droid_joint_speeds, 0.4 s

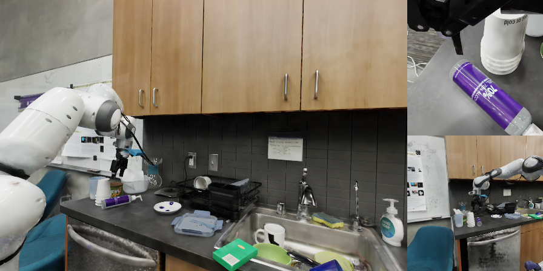R joints 5 36 28 -77 -7 107 -82, 623 330 146, -12 11 -99, 92 38 -7, 88. Camera -170 -539 400, 91 41 -1, 41 -91 2

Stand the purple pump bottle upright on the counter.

[-0.07, 0.27, 0.08, 0.23, -0.09, -0.20, -0.99, 0.00]
